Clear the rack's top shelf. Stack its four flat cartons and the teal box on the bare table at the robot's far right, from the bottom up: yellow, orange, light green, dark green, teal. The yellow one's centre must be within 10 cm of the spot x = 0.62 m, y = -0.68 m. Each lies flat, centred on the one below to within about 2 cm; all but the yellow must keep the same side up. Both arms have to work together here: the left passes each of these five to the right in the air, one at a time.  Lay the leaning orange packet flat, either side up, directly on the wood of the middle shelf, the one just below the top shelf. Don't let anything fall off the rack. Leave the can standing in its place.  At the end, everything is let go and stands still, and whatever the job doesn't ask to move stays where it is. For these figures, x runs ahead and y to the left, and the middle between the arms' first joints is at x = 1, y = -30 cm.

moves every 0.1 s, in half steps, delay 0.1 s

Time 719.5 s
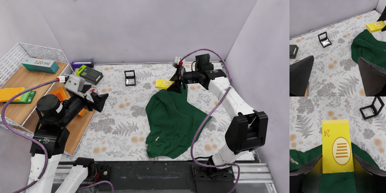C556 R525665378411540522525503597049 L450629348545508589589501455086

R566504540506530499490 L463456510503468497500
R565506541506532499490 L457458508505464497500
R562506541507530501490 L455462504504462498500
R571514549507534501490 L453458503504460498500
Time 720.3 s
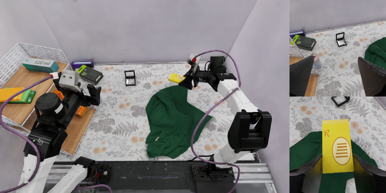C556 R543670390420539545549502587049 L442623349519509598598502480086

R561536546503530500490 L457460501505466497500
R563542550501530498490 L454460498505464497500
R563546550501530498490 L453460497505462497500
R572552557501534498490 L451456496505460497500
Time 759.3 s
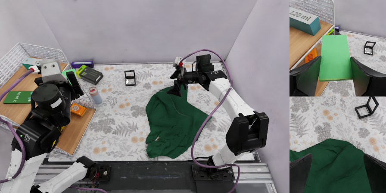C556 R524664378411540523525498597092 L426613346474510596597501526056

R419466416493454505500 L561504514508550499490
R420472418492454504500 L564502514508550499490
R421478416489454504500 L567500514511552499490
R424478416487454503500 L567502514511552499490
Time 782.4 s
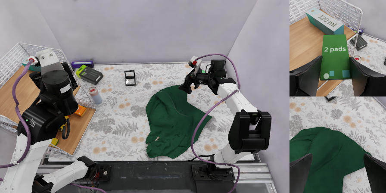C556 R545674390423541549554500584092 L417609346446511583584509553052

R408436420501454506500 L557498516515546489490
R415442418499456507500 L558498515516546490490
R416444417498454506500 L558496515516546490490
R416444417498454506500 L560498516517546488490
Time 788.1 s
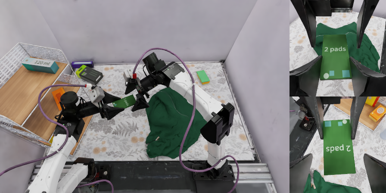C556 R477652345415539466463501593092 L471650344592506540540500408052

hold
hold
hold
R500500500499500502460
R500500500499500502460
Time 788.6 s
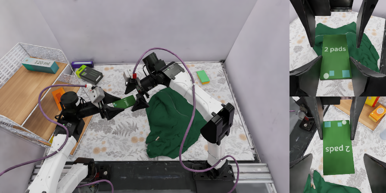C556 R477652345415539466463501593087 L471650343592507539539500408052

R500500500499500502460
R501502498500500500460
R501502498500500500460
R501502498500500500460
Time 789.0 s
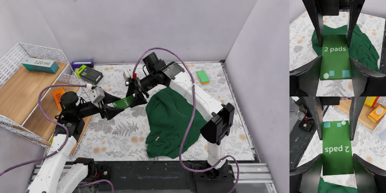C556 R477652346414539466463501593052 L471650343592507539539500408052

R501502498500500500460
L500502500499500502523
L500502500499500502523
L500500500500500500522
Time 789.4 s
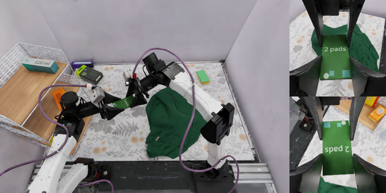C556 R477652346414539466463501593052 L471651343592507539539499408062

R503498497 L500496503
R503498497 L500494503
R503496497 L500494503
R503496497 L500494503
R516496503500504500490 L490484499503494500500
R528496507500506500490 L480474496503486500500
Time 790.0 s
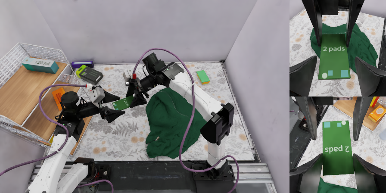C556 R476653346414539466463501593052 L471651343592508539539498408074

R553496521500514500490 L462456492503474500485
R573488535503522503490 L447440492502460501485
R564484535505520504490 L456444497502466501489
R565488544506524505490 L461452506497464500500
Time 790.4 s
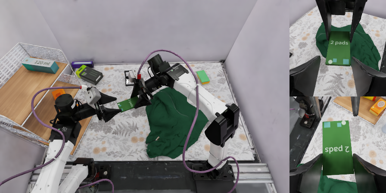C556 R483655347413540470469504595052 L467646342587506548548501412060

R560496547505526504490 L463466516493464499500
R564510551502528501490 L460474524488460498500
R572510563503532500490 L456464521493456496500
R574508567506534502490 L456456521495454496500
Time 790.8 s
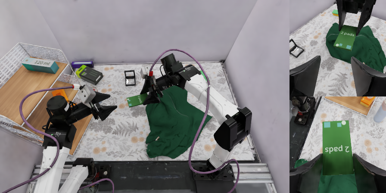C556 R493655352410539480480504598052 L463641342580507560560502420060

R575510566506536499490 L455454520497454497500
R577512567506536499490 L455454522497454497500
R577508570507536501490 L455454520497454497500
R577512570506536499490 L456456518497456497500
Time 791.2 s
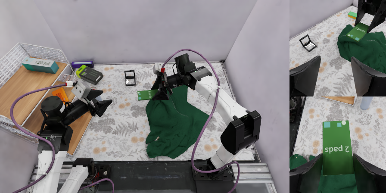C556 R505658361408539495496503600052 L457635345566507574575502433060

R579514568506538499490 L455454517498454496500
R577514570506538499490 L453454518498454496500
R579514568506538499490 L453454518498454496500
R580512572506538499490 L452456520498454496500
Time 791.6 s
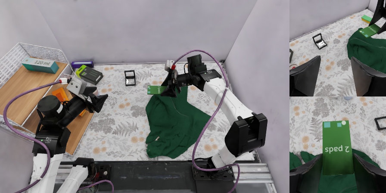C556 R516662369408539511513504599052 L452630347552507585585502447060

R580512572506538499490 L451460521498452496500
R582512571506536499490 L452464523498452496500
R583512569505538497490 L452468520498450496500
R583514569505538497490 L452466517498450496500
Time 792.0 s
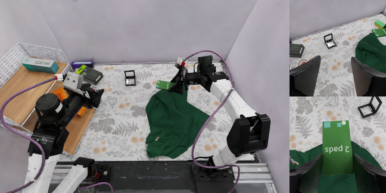C556 R528665378412539526530504595052 L448625349537507593593502463060

R581516568505538497490 L450466516501450496500
R579526568504540498490 L447464513501446496500
R576534571504544498490 L444464514501444496500
R567534566504540498490 L449466512501448496500
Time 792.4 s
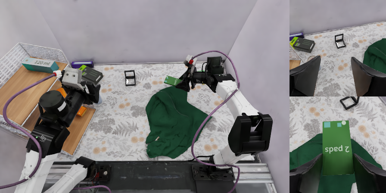C556 R539668385417539540545503589052 L444623351519508598598502480060

R566538571504542498490 L446464512504446495500
R569538576507544498490 L444466511504446495500
R565540572504542498490 L451466506504452495500
R569550573503544497490 L449462505505450494500
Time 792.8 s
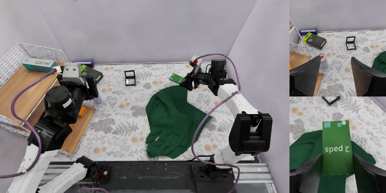C556 R547673392425539554559502580052 L440620354500509600600503500060

R572554579501546498490 L448462503505448494500
R569552571501544498490 L452464501507452495500
R573554574501546498490 L452464501507450495500
R578554575503548497490 L450466500504448495500
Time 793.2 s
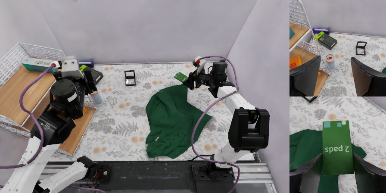C556 R554680399436540566572502569052 L435617356480508598598503519060

R572546570504544498490 L456462497505454494500
R578552573504546498490 L453464497507452495500
R580554572504548498490 L453470494505450497500
R576546568504544498490 L458472494505454497500
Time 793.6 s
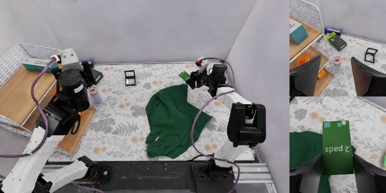C556 R560686405447540574582502558052 L431614358464508593593503536060

R579550568504548498490 L453472494507454495500
R581548568504548498490 L447478492507452495500
R577542564505546497490 L448488493503456497500
R573538559505542497490 L437488491505450497500
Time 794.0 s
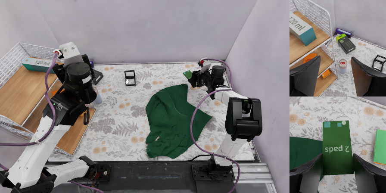C556 R569695413462541583591502541052 L427612360446508584584504554060

R567524554507536498490 L433492493505448497500
R557508547510530498490 L440494491504454498500
R545496540510522498490 L447496492504460498500
R536488535510518498490 L454494490504464498500
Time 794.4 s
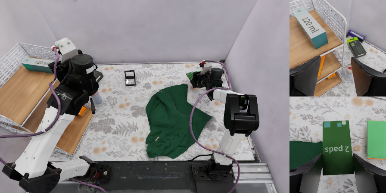C556 R574701416472543586595502530052 L420613362431508571572504569060

R530482533510514498490 L455490488507466498500
R528484532510512498490 L461490488506468499500
R527484530510510498490 L466494487504472501500
R527484530510510498490 L466492487504474501500
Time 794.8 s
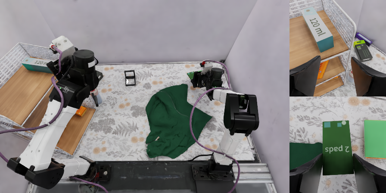C556 R575701417474543587596502527052 L416613363422508563563503578060

R524486525510508498490 L466490487504474501500
R517492517507506498490 L466490487504472501500
R508496506 L473488485504478501500
L479490485504482501500
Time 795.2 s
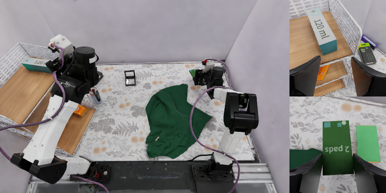C556 R578700421478540589597500524052 L413613364418508556556503582060

L483492480503488503500
L484488482504488501500
L484488482503488503500
L484488482503490503500
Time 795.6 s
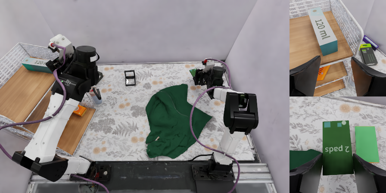C556 R579699421479539590597500523052 L412614364416508554555503584060

L487490484503490503500
L491492489502494501500
L495494493
L498496496
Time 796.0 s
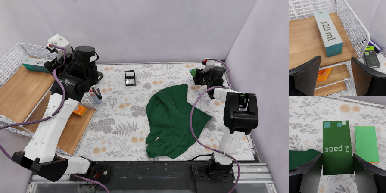C556 R579699421479539590597500523052 L411613362414507551551502586060

hold
hold
hold
hold
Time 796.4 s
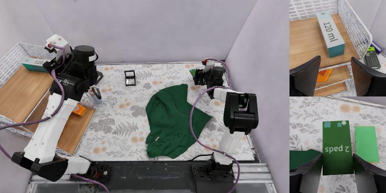C556 R579699421479539590597500523052 L410612361414507550550502586060

R518510513498502499490 L493506505500496500500
R538518524498504499490 L484510507500490500500
R560528537498508499490 L471512510500484500500
R573540540497510500490 L464512515498482499500
R569538536497508500490 L467510514498484499500
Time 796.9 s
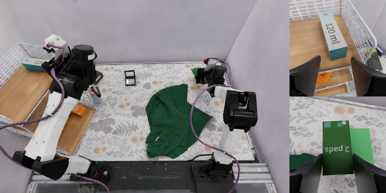C556 R584701425482539590598500520052 L407613362411507546546502589060

R556534533 L466506513500486500500
R539526528500500500490 L468506510500488500500
R530522523 L470504511500490500500
R524520515501498498490 L479506516499494502500
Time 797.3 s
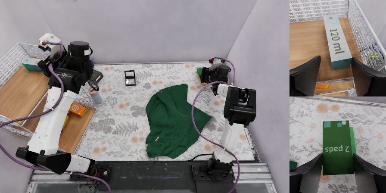C556 R593706430486540591599501515052 L402613363408507538538501592060

R514520509 L482506519499494502500
R507520504 L486506520
R502518504 L485510518497496500500
R502516504 L488512521
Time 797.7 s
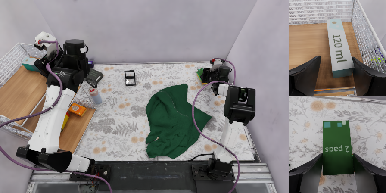C556 R595710431487541590599501514052 L398613363406507534534500594060

R502518501 L493512518
R502522501 L499510517
R501520498 L501506514
R501518498 L503506513
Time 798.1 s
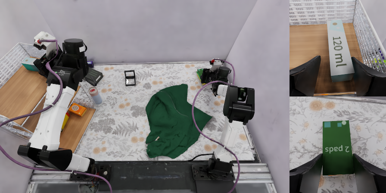C556 R595711432487540591599501514052 L396613364406507532532501595060

R501514496 L503508513
R501512496 L503508513
R501512496 L503508513
R499514494 L502508510
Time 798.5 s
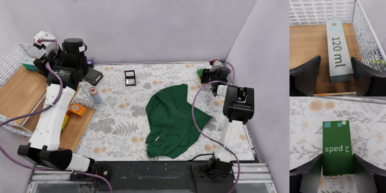C556 R595712432487539591599501514052 L397613364406507533533500594060

R499514494 L501510508
R501514493 L501508506
R501512493 L500506503
R499510494
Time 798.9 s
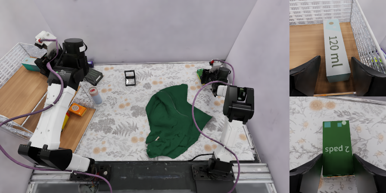C556 R595712432485539591599500516052 L397614366406507534534501594060

R498508496
R498506496
R500506497
R500506497
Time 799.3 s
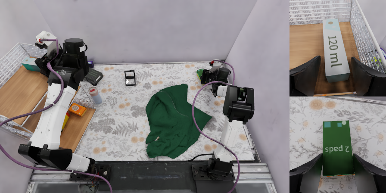C556 R595712432485538591599499516052 L397614366406507534534502594060

R500506497
R500506497
R500506497
R500506497
R500506497
R500506497
R500506497
R500506497
R500506497
R500506497
R500506497
R500504497
R500506497496500502525 L501500498500498500460
R500504497497500500525 L501500498500498500460
R500504497497500500524 L501500498500498500460
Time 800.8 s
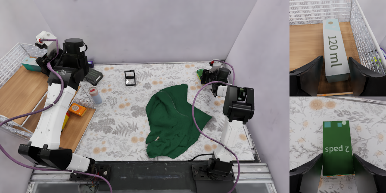C556 R595713432485539591599500516063 L397615366406507534534502594043

L500498500500500500466
R502486507 L500498500500500500466
R501482508507500498500 L500498500499500502466
R501482508507500498500
